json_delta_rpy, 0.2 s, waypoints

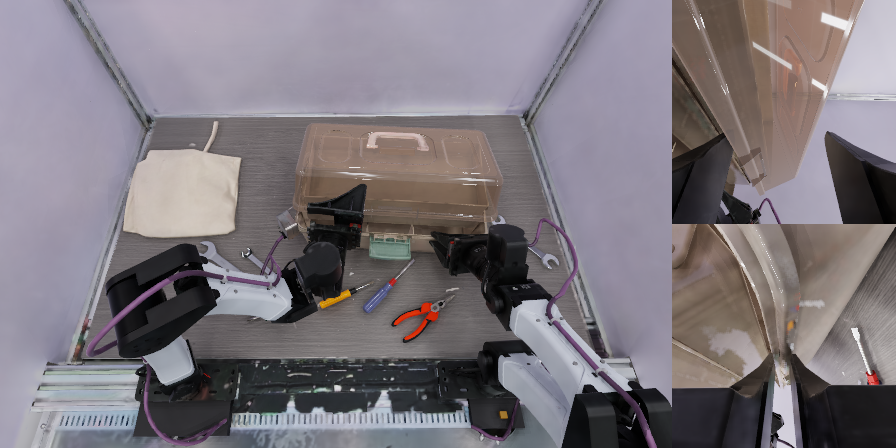R 278 -222 107, 79 24 -57, -59 5 -80, 14. L 306 -42 215, 99 -15 0, 0 1 100, 86. Camera -112 -5 864, 49 1 -87, -1 -100 -1

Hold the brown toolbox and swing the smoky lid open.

{"right": {"grip": 0.00}, "left": {"position": {"x": 0.0, "y": 0.8, "z": 7.6}, "rotation": {"roll": 0.5, "pitch": 0.5, "yaw": -1.3}, "grip": 0.85}}
